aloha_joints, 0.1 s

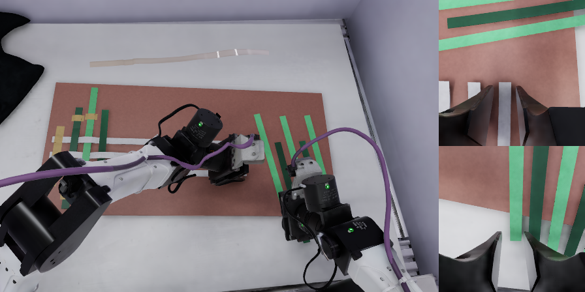R joints 16 54 26 -34 2 5, 183 -255 40, 45 9 -89, 19 -98 -1, 26. L joints -48 128 81 8 37 24, 303 -154 30, -2 -86 -51, -100 1 2, 31. Camera 18 -1 847, 39 -12 -91, -4 -99 11
[-0.840, 2.237, 1.414, 0.135, 0.643, 0.427, 0.33, 0.273, 0.950, 0.447, -0.594, 0.032, 0.084, 0.28]

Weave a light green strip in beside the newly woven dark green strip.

[-0.839, 2.236, 1.415, 0.134, 0.646, 0.428, 0.34, 0.272, 0.954, 0.439, -0.587, 0.036, 0.086, 0.28]
